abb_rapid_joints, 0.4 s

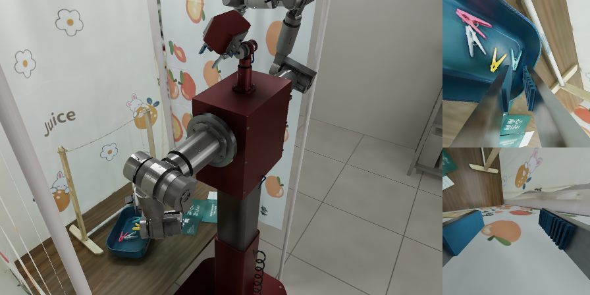R joints -74 -103 -104 119 -156 -48 66, 385 -357 633, 57 2 -82, 82 -3 57, 74. L joints -97 -102 139 -79 14 75 -102, 423 116 112, 35 -12 -93, 71 -62 34, 15. Camera -437 756 1142, 46 -68 -58, -83 -56 0
T_ROB_R: MoveAbsJ [-73.7,-102.9,-103.8,119.1,-156.4,-48.2,66.0], vmax, fine, tool0;
T_ROB_R: g_MoveTo 74.0;
T_ROB_L: MoveAbsJ [-97.4,-102.4,139.3,-79.4,13.7,75.4,-102.1], vmax, fine, tool0;
T_ROB_L: g_MoveTo 15.1;

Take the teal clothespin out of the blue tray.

T_ROB_L: MoveAbsJ [-97.2,-103.3,139.6,-78.5,14.3,74.6,-102.9], vmax, fine, tool0;
T_ROB_L: g_MoveTo 14.2;
